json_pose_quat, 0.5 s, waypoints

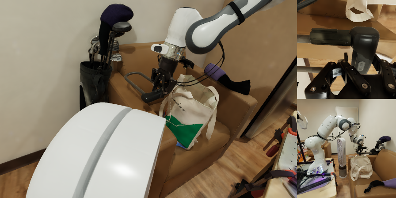R 622 217 106, 1 26 -97, -99 15 3, 54. Camera 271 668 486, 54 -60 -59, -69 -71 9
{"arm": {"position": [0.622, 0.217, 0.106], "rotation": [0.090, -0.645, 0.753, 0.096], "gripper": 0.054}}

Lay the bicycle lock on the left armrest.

{"arm": {"position": [0.663, 0.264, 0.062], "rotation": [0.130, -0.628, 0.763, 0.079], "gripper": 0.030}}
